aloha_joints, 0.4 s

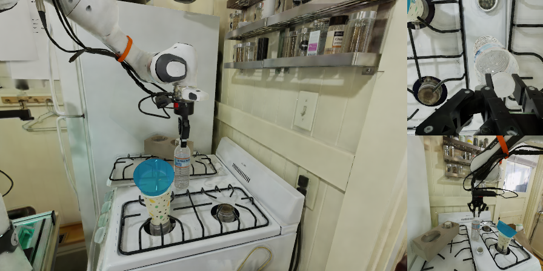R joints 1 5 15 -119 0 124 30, 539 157 216, -1 1 -100, 25 97 1, 28. Camera 254 -528 482, 46 84 -30, 88 -46 5
[0.020, 0.086, 0.265, -2.080, -0.008, 2.160, 0.527, 0.32]

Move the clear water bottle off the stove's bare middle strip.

[0.020, 0.094, 0.264, -2.070, -0.033, 2.167, 0.515, 0.00]
